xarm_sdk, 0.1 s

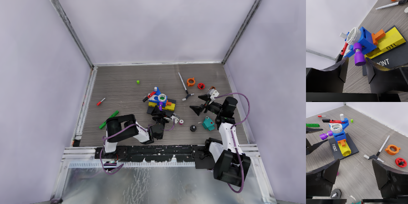R 267 -231 176, 65 75 -14, 76 -65 2, 88. L 251 -5 120, 98 -21 -2, -15 -61 -78, 47. Camera -164 11 956, 49 2 -87, -1 -100 -3
right.set_servo_cartesian([266.8, -231.4, 176.1, 173.7, -81.8, 55.3])
right.set_gripper_position(839)
left.set_servo_cartesian([250.6, -5.3, 119.5, -91.5, -39.0, -101.2])
left.set_gripper_position(450)

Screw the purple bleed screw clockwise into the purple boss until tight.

right.set_servo_cartesian([266.8, -231.2, 176.3, 173.1, -81.8, 56.0])
right.set_gripper_position(849)
left.set_servo_cartesian([250.0, -12.2, 119.9, -91.6, -63.9, -102.7])
left.set_gripper_position(455)
